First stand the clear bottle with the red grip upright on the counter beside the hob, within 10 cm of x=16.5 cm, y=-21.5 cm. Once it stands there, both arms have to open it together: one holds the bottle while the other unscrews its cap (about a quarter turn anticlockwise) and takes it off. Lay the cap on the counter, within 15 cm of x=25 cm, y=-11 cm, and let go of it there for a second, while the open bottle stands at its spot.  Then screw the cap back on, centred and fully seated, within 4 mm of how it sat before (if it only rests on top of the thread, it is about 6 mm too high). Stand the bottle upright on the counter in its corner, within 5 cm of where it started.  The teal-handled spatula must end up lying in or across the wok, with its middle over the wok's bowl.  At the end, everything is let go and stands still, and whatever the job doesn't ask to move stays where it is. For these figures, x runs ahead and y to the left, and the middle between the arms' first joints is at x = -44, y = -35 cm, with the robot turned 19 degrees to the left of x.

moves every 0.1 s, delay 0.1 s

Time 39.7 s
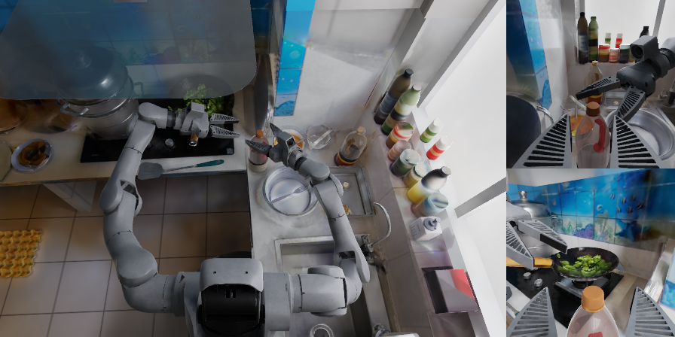C562 R508768439440531574577499564119e574772300 L489758434593535508508501400058e395717344

hold
L500498500
L500498501
hold
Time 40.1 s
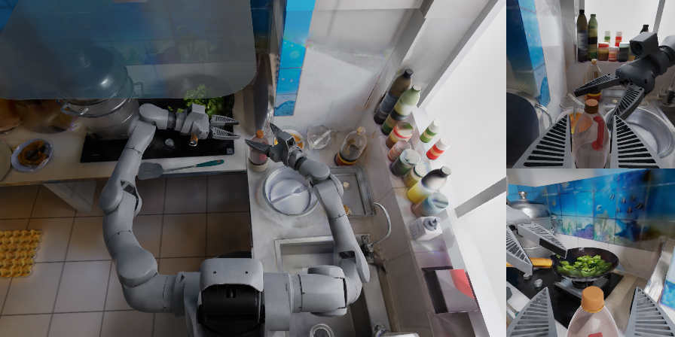C562 R508767439440531574577499563119e574772300 L489758434593535508509500400058e395716344

hold
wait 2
R500500500500500500460 L500500500499500500493
R500500500500500500460 L500500500500500500493
R500500500500500500460
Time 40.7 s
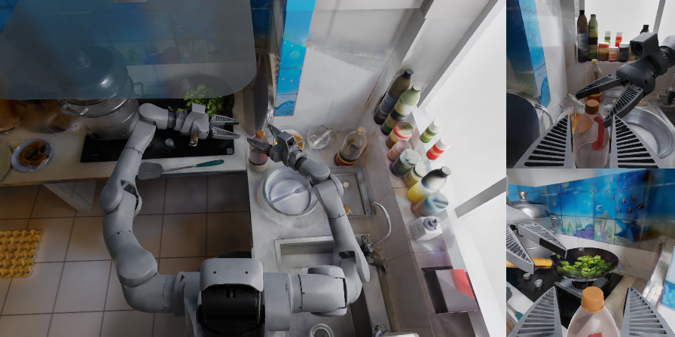C562 R508767439440531574577499563075e574772300 L489758435593535508509500400051e395716344

R500500500500500500460
R500500500500500500460
R500500500500500500460
R500500500500500500469
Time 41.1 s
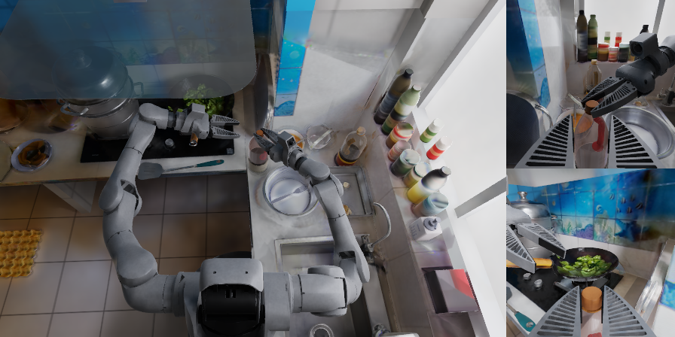C562 R508767439440531574577499563031e574772300 L489758435593535508509501400051e395716344

R500500500500500500470
R500500500500500500470
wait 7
R500490500
R500479500
R499460501 L500500495502496500500
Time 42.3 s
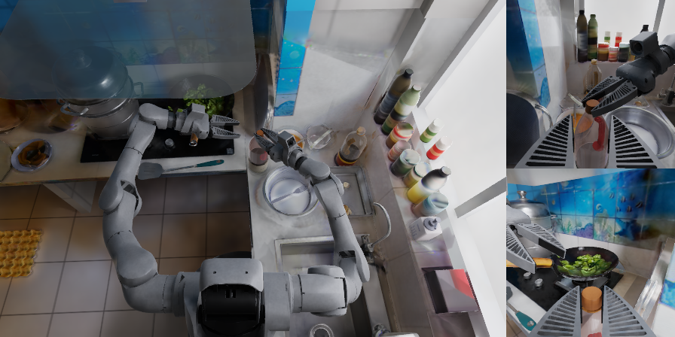C562 R508765438440533573577500563031e574770303 L489758434593535508509500400051e393717341

R499448501 L501501491505492501500
R505442504502501501490 L497511484506488503500e455511457
R511441506502503501490 L495515481507485503500e456508451
R529458512502508500490 L492520480508485505500
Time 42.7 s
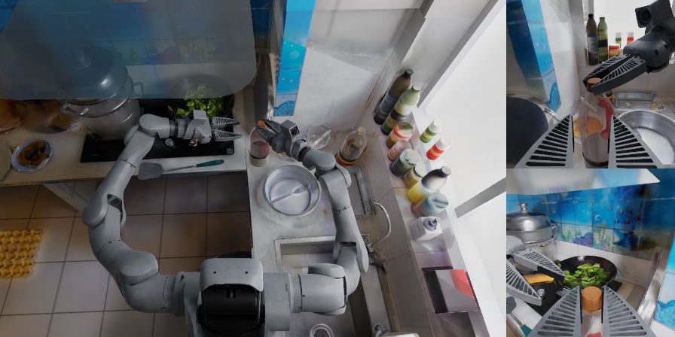C562 R511746439442532575579500562031e573767312 L490756432590533528526512404051e381720329

R543476516502513500490 L491524481508485505500
R551491518501515500490 L491526483508485505500
R551495518501515500490e506498499 L490528483508485506500
R553497519500515500490e508497499 L489528485508485507500
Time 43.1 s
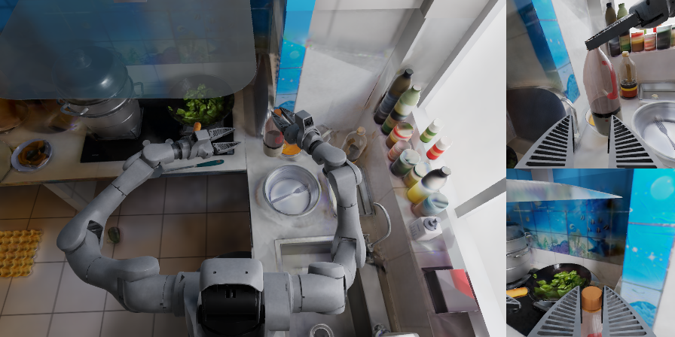C562 R530740446457531585589500545031e572765316 L486763428578533553546527415051e370722314

R556496519501515500490 L488530487508485508500
R555496519501516500490 L487531489508485508500
R554497519501516500490 L487531490508485509500e500519485
R554496519500515500490e501495506 L487532491507485509500e504527489
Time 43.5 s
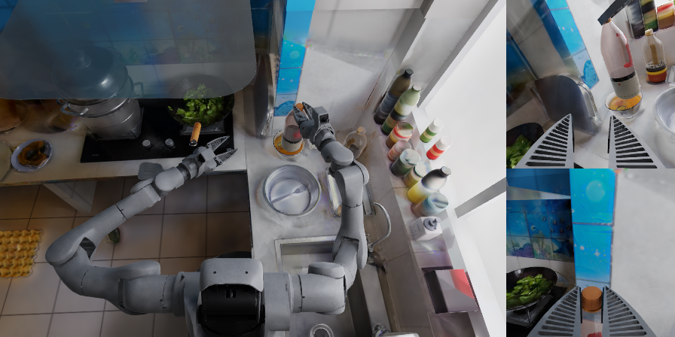C562 R550740452475532591596500527031e573764316 L481771426563532571558542430051e368723306

R555494519501516500490e504493507 L489534490506485508500
R556492519502516500490 L490531492506485509500
R554492519502516500490 L490527494506485510500
R555493519501517500490 L491523496505486510500
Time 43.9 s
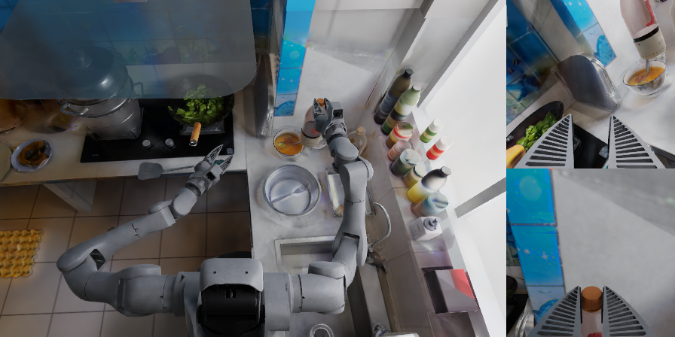C562 R575740460498532595600499502031e572762320 L474784424537530588566558452051e373737305

R555494519501518500490 L491521496505485510500
R551496518502519500490e491493513 L492519497505485510500
R547497517502519500490e490493513 L493519497504485510500
R544498515502518500490 L492518498503484511500
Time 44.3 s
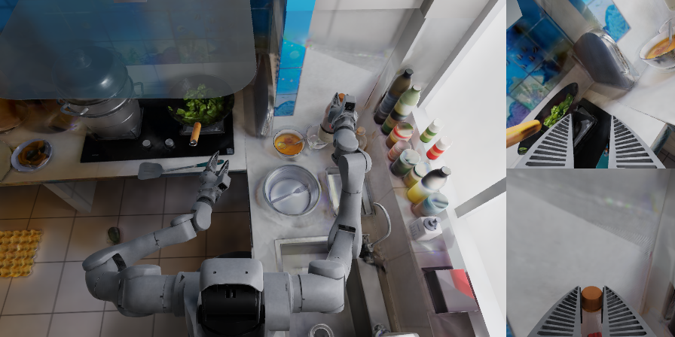C562 R596741466524532592597499475031e567760326 L469792422513527595564571471051e385753307

R543497514502519500490 L493519498502484511500
R539505513502518500490 L494518497501485511500e555540496
R535513513501516500490 L494518497500485511500e559536491
R521526508501509500490 L495524494498484511500
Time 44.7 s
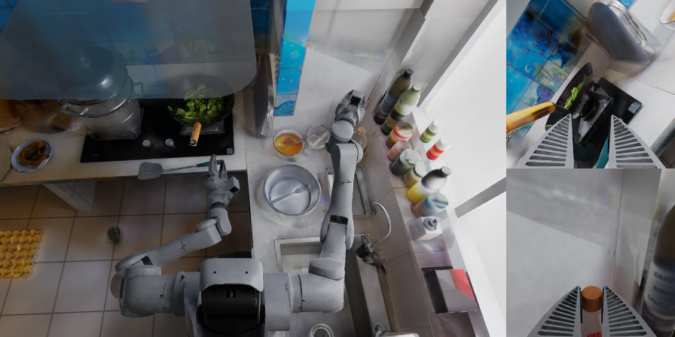C562 R611745471544532584589499454031e562758330 L465797422490524597557581486051e402766308

R510533504502503500490 L494522495498484511500
R504539501 L495519496498484511500
R504540500 L493519496498484511500e563510493
R504528500 L494520496496485511500e563505493
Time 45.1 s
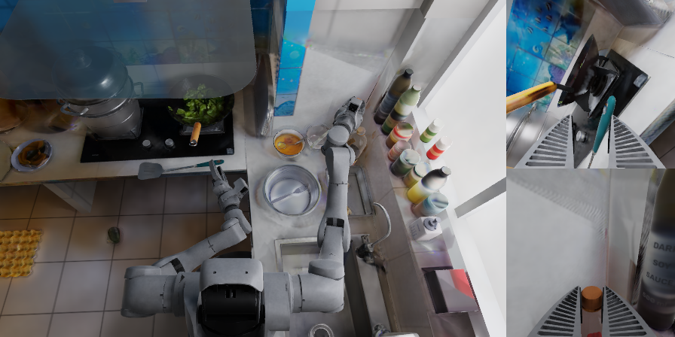C562 R615761472547532582587500450031e560761327 L459805422460520589543590499051e428774306

R503519500 L497525493494485510500
R502510500 L499519494495488507500
R501508500 L503511497497492505500
R501503501 L502502501499496503500
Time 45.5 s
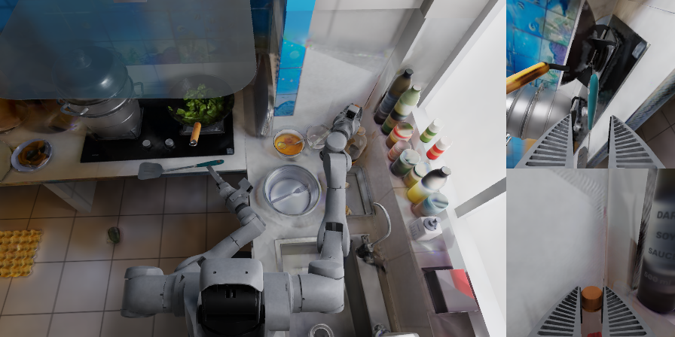C562 R616768472548532582586500450031e560764324 L456814419442521579533595499051e446773306

L505499502
L502496503
L500496502
L500495502
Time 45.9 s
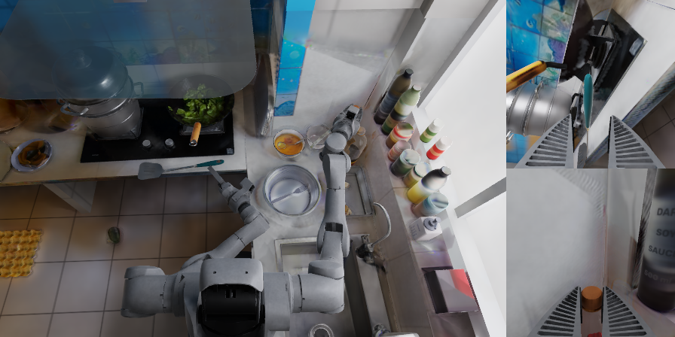C562 R616768472548531582586500450031e559764323 L457814419442521578533595499051e450772307

L500496502
L500497502
hold
hold
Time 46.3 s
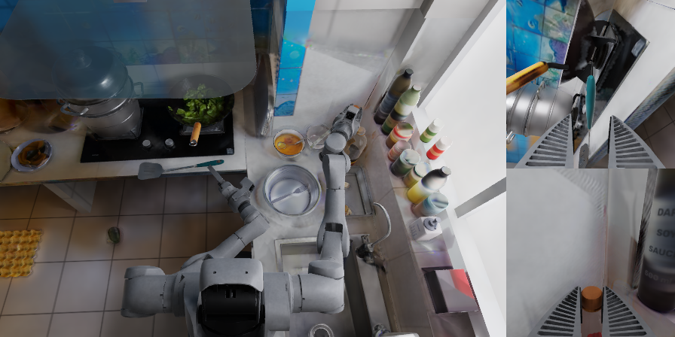C562 R616768472548531582586500450031e559764323 L457813419442520579532595499051e449772307

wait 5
R500499500500500500540 L493502508
R500499500500500500540 L486504517
R500500500500500500534 L481506523
R499502499499500500508 L480508525e495497509
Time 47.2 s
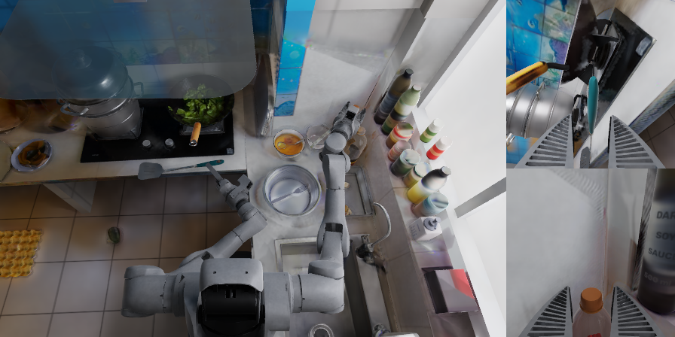C562 R616767472548530582586500450068e559764323 L453814425442520579532595500051e448771310

R495499492 L483506521e499498504
R490497484 L491505514
R484496474 L497503507
R480495467 L498500503
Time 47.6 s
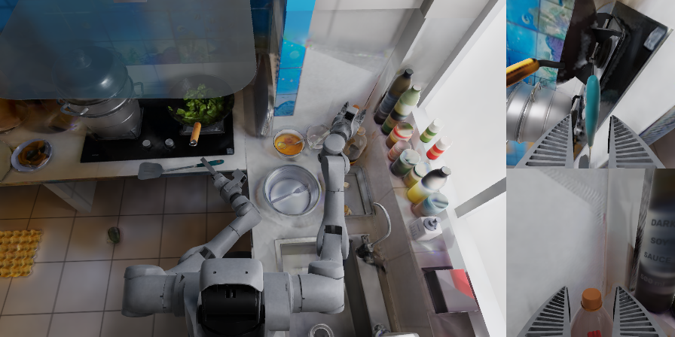C562 R613763467549530582586499449069e558766320 L448816431442520579532595499051e447770312

R479495465
R479496466 Le506502493
R483499473 Le507503492
R487500480 L505507496
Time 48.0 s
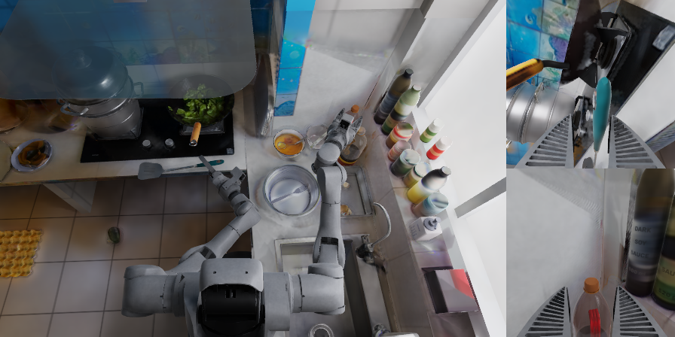C562 R605759455549530582586499449069e555771313 L447815432442520579532595500051e448770312

R494502489e489504495 L500503498
R498504496e492501499 L500502499
R498505499 L500501500
R500504499
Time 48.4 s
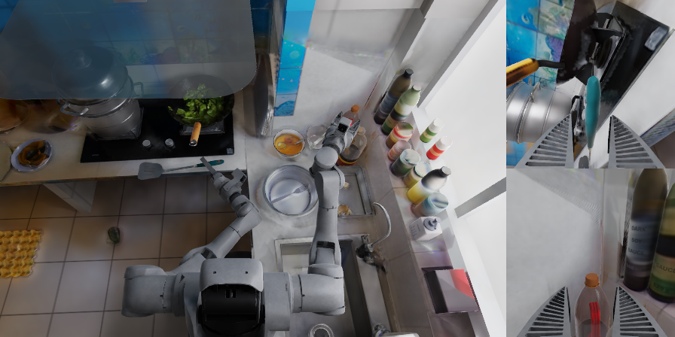C562 R603759452548530582586499449069e553772311 L448816431442520579532595499051e448771311

R500504499
R500504499
R500503499
hold
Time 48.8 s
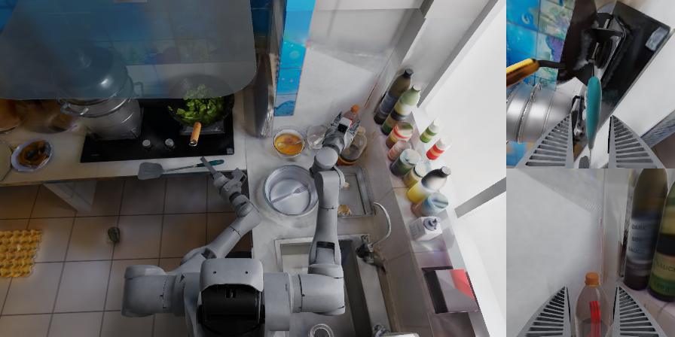C562 R603760452548531582586499450069e553772311 L448816431442520579532595499051e449771311

hold
hold
hold
L500500500500500500460
L500500500500500500460
